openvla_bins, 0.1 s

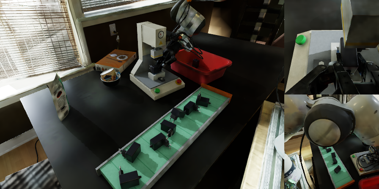R 96 -161 931, -61 79 6, -54 -48 69, 28. Camera 535, -4 -81 -59

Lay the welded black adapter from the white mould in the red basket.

144 124 125 132 126 124 1
